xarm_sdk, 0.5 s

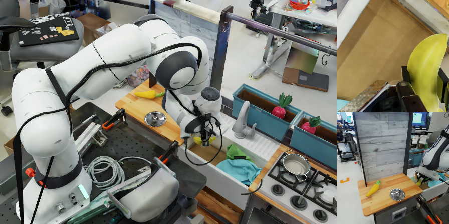R 577 -99 -21, 16 11 -98, 76 62 19, 26. Camera -215 -586 1061, 54 47 -70, 66 -75 0
arm.set_servo_cartesian([577.0, -98.7, -21.5, 168.8, 1.0, 129.2])
arm.set_gripper_position(258)

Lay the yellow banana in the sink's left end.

arm.set_servo_cartesian([586.5, -94.2, -55.3, 168.9, 0.3, 127.2])
arm.set_gripper_position(0)
